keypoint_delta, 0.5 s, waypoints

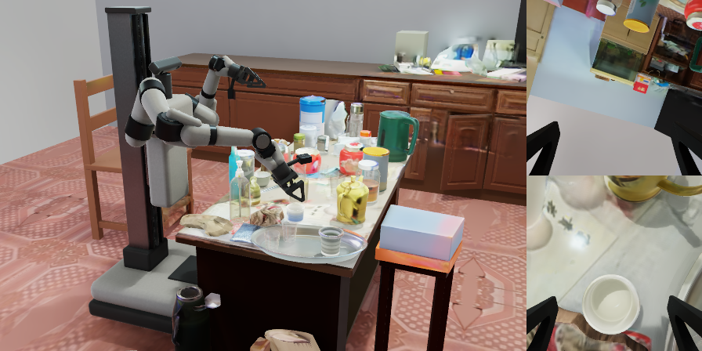R 113 680 1678, 51 84 17, 33 0 -94, 89. L -10 382 2100, 88 36 -31, 20 31 93, 89. Camera 786, 0 34 94, 100 0 0

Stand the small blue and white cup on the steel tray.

R503555504500497506504500498 L500500500499499496501501504
